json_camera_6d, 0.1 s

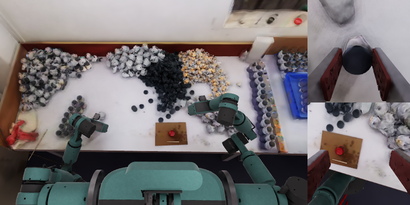R 204 38 996, -19 19 96, 97 -14 22, 58. L -292 121 1158, 11 19 98, 94 31 -16, 27. Camera 1166, -1 -40 -92
{"right": {"position": [0.204, 0.038, 0.996], "rotation": [-0.176, -0.972, 0.152, 0.965, -0.141, 0.221], "gripper": 0.058}, "left": {"position": [-0.292, 0.121, 1.158], "rotation": [0.328, -0.934, 0.142, 0.939, 0.305, -0.160], "gripper": 0.027}}

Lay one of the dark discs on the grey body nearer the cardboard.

{"right": {"position": [0.204, 0.038, 0.996], "rotation": [-0.177, -0.972, 0.151, 0.965, -0.142, 0.220], "gripper": 0.057}, "left": {"position": [-0.292, 0.122, 1.163], "rotation": [0.328, -0.933, 0.146, 0.939, 0.305, -0.159], "gripper": 0.000}}
